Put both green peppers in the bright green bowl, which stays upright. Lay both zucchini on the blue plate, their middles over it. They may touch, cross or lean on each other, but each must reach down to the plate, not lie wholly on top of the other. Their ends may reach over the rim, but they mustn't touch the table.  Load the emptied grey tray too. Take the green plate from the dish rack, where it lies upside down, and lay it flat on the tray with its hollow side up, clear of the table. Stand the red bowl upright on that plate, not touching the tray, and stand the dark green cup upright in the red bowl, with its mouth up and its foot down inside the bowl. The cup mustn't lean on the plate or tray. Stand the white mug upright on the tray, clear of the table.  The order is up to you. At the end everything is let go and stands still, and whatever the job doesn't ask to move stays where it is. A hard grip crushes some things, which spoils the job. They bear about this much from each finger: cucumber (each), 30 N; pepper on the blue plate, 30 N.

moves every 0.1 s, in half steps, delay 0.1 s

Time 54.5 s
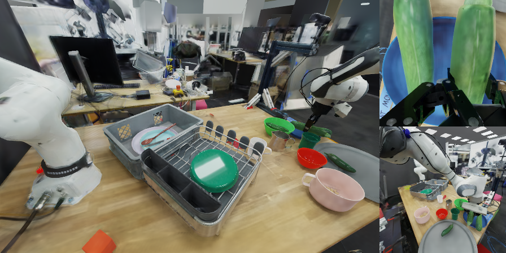C533 R668620425495600504423499436040e652496320

R499518504
R501520502
R501520502
R501516502
R499510504
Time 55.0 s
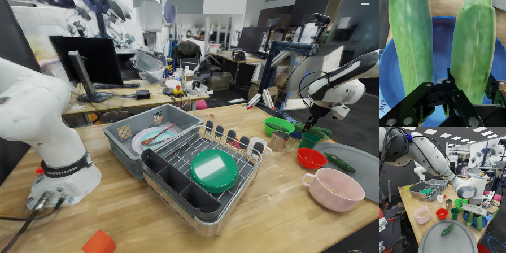C533 R668624425496600503423499436040e652499321

R500504506
R500502506
R501500504
hold
hold
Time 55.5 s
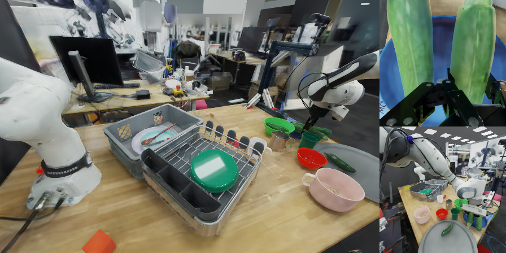C533 R668624425496600503423499437040e652500321

hold
hold
hold
hold
hold
R497500499500500500511
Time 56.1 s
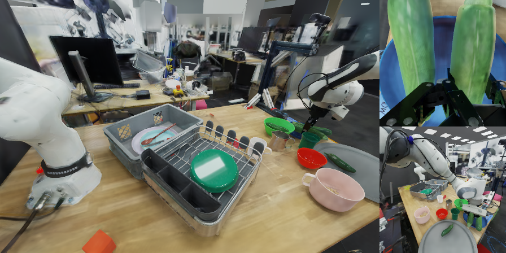C533 R669624426496600504422499437040e652500321

R497500499500500500511
R499500498500500500508
hold
R501502496
R499502496
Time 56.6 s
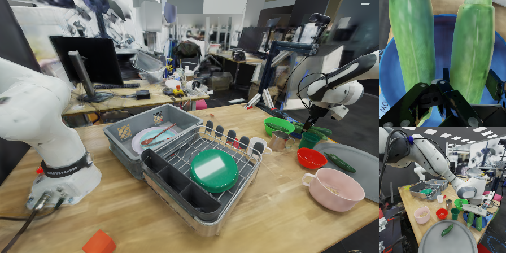C533 R668624426496600504422500437050e651499321

R499502496
R499502496
R499502496
R499502496
R499474496
R499444496
R499414490498504501500
R500390481498508501500
R502392444496512499500
R502402410496514499500
R503432382494514500500
